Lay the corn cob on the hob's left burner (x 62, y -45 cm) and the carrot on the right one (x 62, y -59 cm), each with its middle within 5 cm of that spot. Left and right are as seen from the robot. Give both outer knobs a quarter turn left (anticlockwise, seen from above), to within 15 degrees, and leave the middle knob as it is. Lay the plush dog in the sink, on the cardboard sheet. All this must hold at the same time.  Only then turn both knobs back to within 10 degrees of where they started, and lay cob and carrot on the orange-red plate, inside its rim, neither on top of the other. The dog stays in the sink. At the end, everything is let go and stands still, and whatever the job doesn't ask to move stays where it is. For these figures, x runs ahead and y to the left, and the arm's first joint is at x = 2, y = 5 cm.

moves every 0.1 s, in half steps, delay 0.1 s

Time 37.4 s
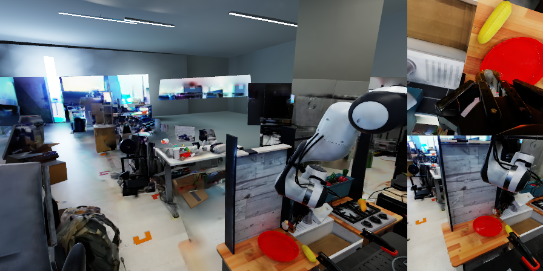C514 R611667452488598518422501437021e621514377

R662486508484506493490
R663488509484506493490
R654488510485506494490
R647488509485506494490
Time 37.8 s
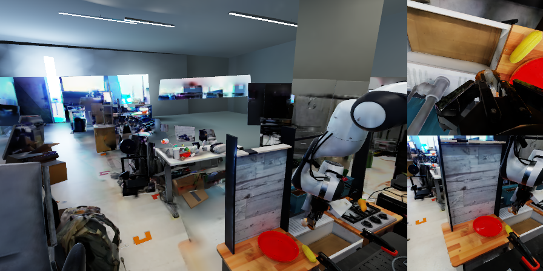C514 R634666455492599514420502440021e627512381

R624490508486504496490
R605492508486502496490
R572494506489502497490
R550498507492500498490
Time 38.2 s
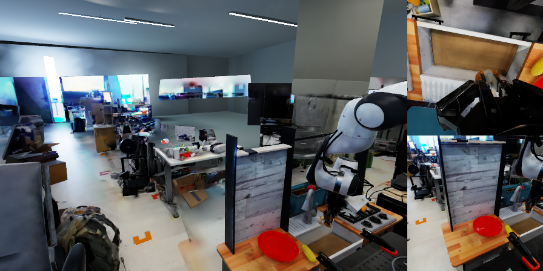C514 R657664457495599509418501443021e635512384

R525500504492500498490
R512502500494500497490
R504504500495500498490
R504504500495500498490
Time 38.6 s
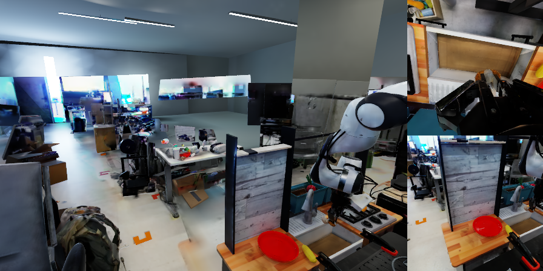C514 R661663458495600508418500443021e636512385

R504504500495500498490
R504504500495500498490
R505504502
R504504503
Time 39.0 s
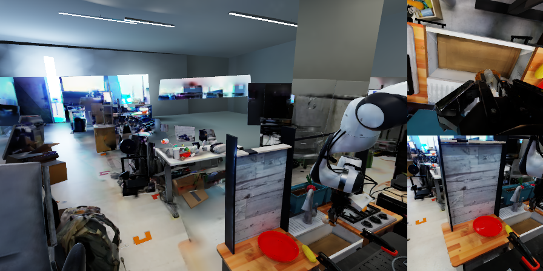C514 R661663458495600507418499443021e636512385

R501504502
hold
hold
hold
